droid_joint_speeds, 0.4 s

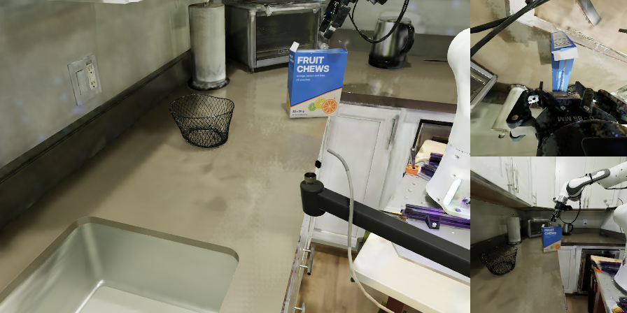R joints 51 -44 -74 -131 -28 128 -43, 488 -216 267, 33 22 -92, -59 81 -2, 80. Camera 5 924 540, 50 -69 -52, -81 -59 0

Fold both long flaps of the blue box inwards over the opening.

[-0.08, -0.03, 0.06, -0.01, 0.01, -0.05, -0.02, 0.00]
